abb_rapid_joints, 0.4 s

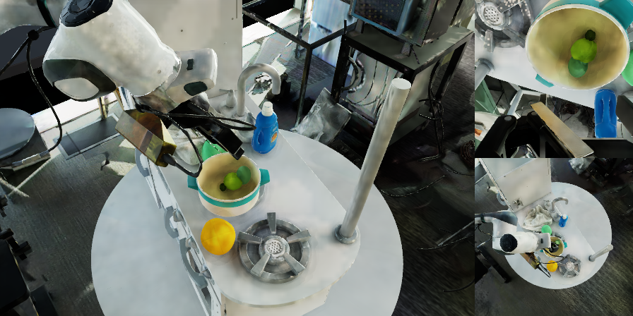R joints -29 32 -18 -65 25 124 -56, 655 -513 147, 49 -16 -86, -4 98 -20, 74. Camera 360 -939 661, 41 55 -72, 80 -60 0
MoveAbsJ [-28.9,31.8,-17.7,-65.4,25.0,123.8,-56.0], vmax, fine, tool0;
g_MoveTo 73.7;

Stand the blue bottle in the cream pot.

MoveAbsJ [-27.3,31.7,-14.7,-67.9,31.6,130.2,-50.5], vmax, fine, tool0;
g_MoveTo 74.0;
